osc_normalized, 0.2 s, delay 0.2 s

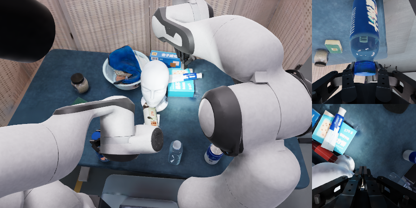R 547 -145 306, -11 -9 -99, -81 -57 14, 1. L 248 181 196, 26 74 -62, -94 34 2, 36. Camera -100 -71 996, 54 4 -84, 7 -100 0

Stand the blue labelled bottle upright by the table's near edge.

[0.000, 0.000, 0.000, 0.000, 0.000, 0.000, 0.03, 0.000, 0.000, 0.000, 0.000, 0.000, 0.000, 0.81]
